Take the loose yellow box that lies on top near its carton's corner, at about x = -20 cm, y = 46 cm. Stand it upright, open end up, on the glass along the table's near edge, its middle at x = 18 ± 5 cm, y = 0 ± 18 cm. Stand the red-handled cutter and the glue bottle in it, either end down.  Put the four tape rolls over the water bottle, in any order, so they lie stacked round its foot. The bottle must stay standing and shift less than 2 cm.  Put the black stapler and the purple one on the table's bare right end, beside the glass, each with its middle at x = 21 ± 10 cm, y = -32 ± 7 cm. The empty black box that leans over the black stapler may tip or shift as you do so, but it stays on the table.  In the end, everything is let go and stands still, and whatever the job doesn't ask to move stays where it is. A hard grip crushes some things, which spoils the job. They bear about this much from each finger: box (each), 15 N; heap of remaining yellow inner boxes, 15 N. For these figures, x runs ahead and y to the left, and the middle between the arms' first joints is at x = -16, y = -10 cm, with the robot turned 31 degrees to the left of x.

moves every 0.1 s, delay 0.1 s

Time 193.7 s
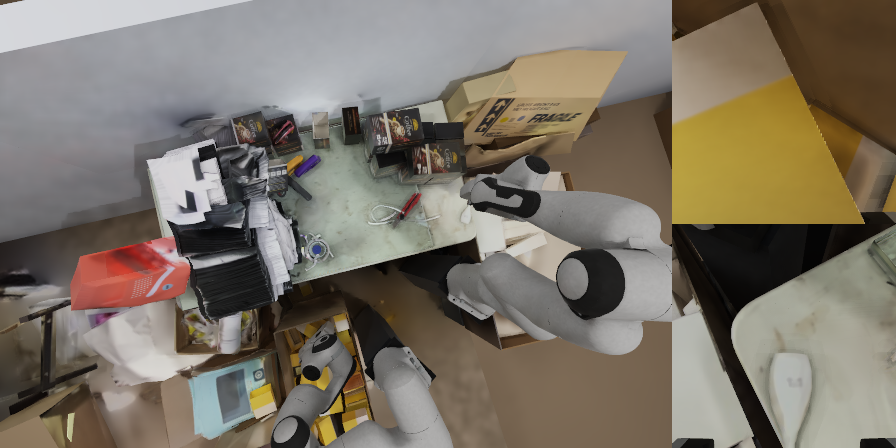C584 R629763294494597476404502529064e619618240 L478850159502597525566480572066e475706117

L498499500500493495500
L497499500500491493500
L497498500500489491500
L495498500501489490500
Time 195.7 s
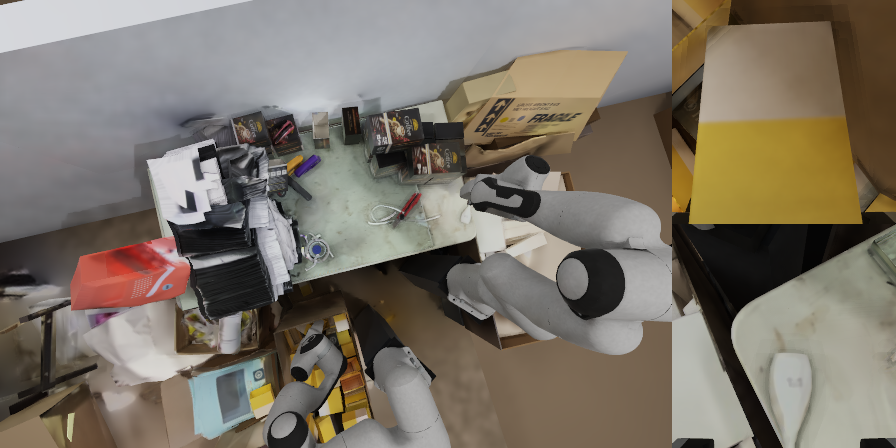C584 R629763294494597476404502529064e619618240 L475848160515595527535469588066e473700122

L501501499
L502501499
hold
hold
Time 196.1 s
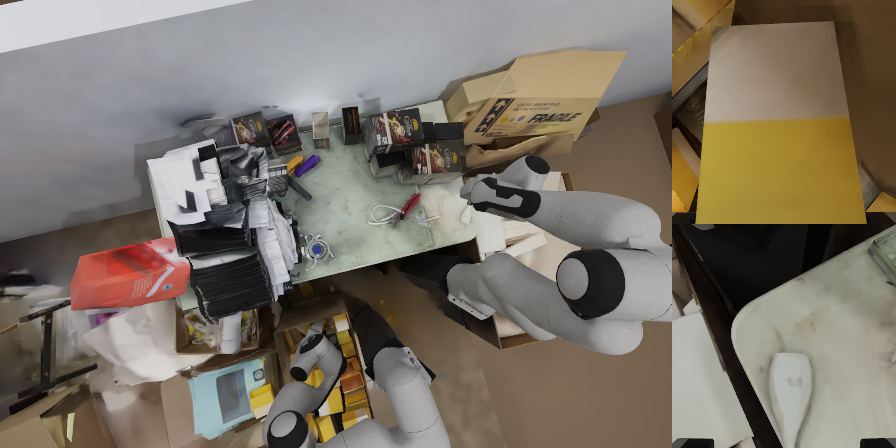C584 R629763294494597476404502529064e619618240 L475848159515595527535469588066e473700123

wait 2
L500501502501499500500
L499501503
L498502503501498499500
L497502504500497499500
L496502503
L496502503
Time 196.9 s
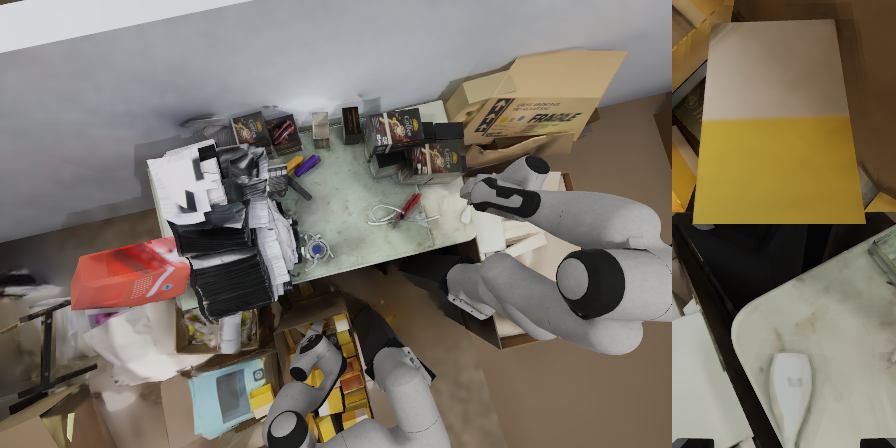C584 R629763294494597476404502529064e619618240 L475849159516595527534469589066e473700123

L497501503500499500495
L497501504500499500495
L497501504500499501495
L497501503
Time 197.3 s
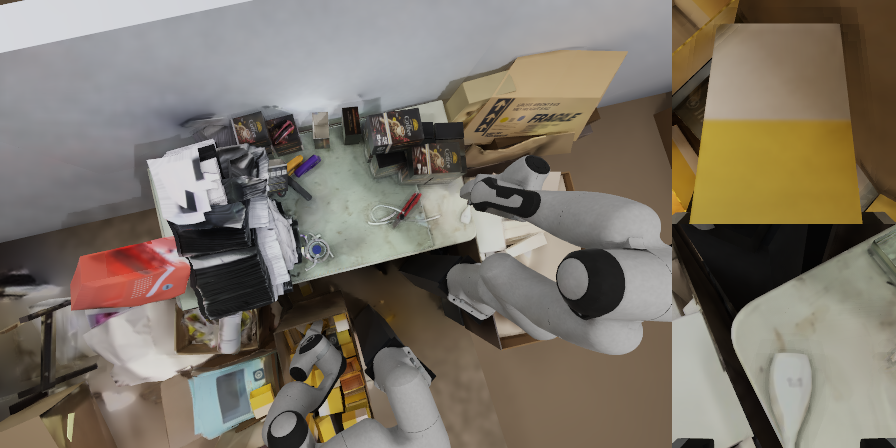C584 R629763294494597476404502529064e619618240 L475849160516595528533469589058e473700123

L498502502
L500502501
L500502500
L501502500
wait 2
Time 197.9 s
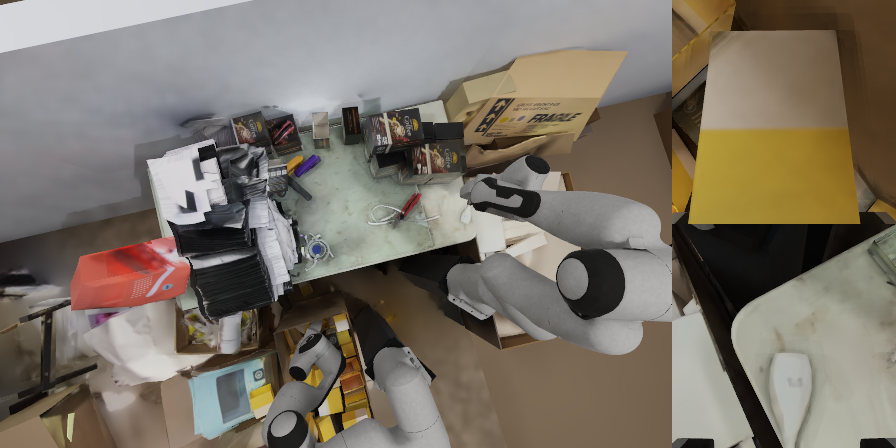C584 R629763294494597476404502529064e619618240 L474849160515595528533468589058e473700123

hold
hold
hold
hold
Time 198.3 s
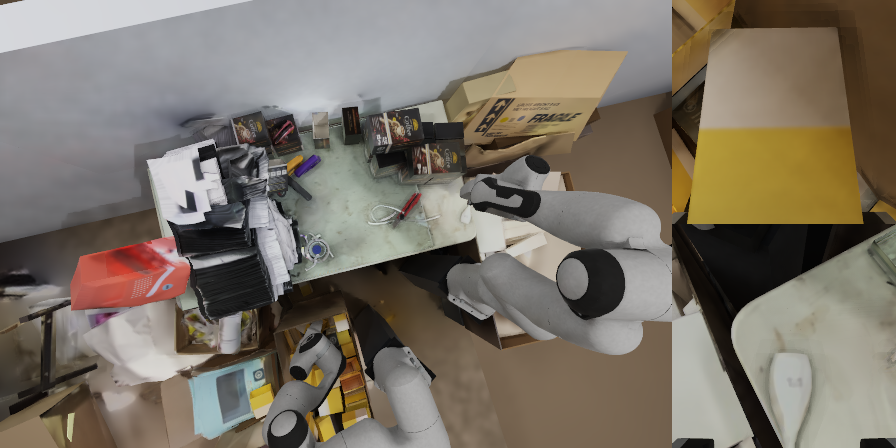C584 R629763294494597476404502529064e619618240 L474849160515595528533469589058e473700123

hold
R500500500500500500496 L500498500
L500497499
L500496499
